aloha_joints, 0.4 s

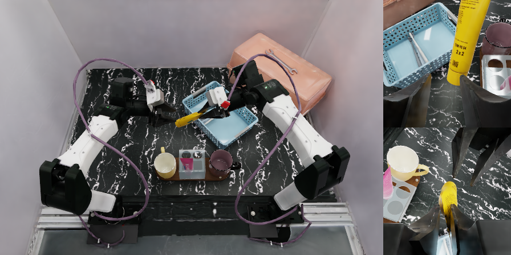R joints 27 88 90 -54 -63 -73, 261 -18 302, -16 92 -36, 86 31 41, 14. L joints -15 79 64 -20 64 40, 297 81 248, 11 -96 -24, -99 -9 -12, 37. Camera -170 15 943, 51 0 -86, 0 -100 0
[-0.256, 1.386, 1.119, -0.348, 1.115, 0.702, 0.43, 0.471, 1.537, 1.570, -0.936, -1.105, -1.281, 0.16]

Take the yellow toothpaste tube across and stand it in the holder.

[-0.400, 1.510, 1.194, -0.301, 0.669, 0.448, 0.42, 0.509, 1.412, 1.532, -1.039, -0.893, -0.952, 0.00]
